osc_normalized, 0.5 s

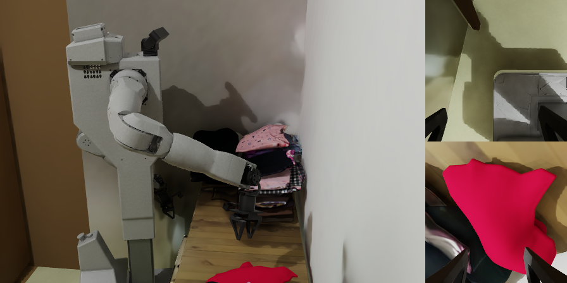R 400 -660 188, -13 -33 -94, 83 48 -28, 55. L 172 242 -208, 37 0 -93, 0 -100 0, 89. Base. Head -16 47. Camera 123 -1966 1026, 12 93 -34, 99 -13 0

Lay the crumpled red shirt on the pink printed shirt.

[-0.074, -0.213, -0.450, -0.004, 0.014, -0.005, -0.25, 0.000, 0.000, 0.000, 0.000, 0.000, 0.000, -0.98, 0.000, 0.000, 0.000, 0.000, 0.000]
